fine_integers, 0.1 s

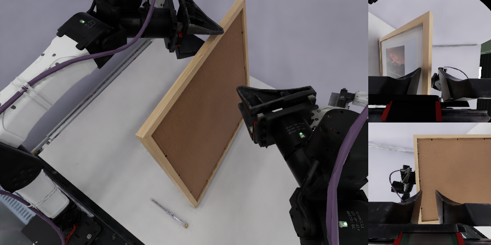R 404 33 380, 68 68 -27, -4 -33 -94, 40. L 484 164 398, 74 -64 -22, 5 -27 96, 55. Camera 137 -6 756, 37 26 -89, 57 -82 0
40427,3288,38041,-18241,5376,-6877,3983,48372,16392,39764,17428,6172,7294,5508

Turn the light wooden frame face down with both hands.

41139,188,35038,-19968,5169,-7765,4042,47941,15878,39663,18376,5930,7744,5577
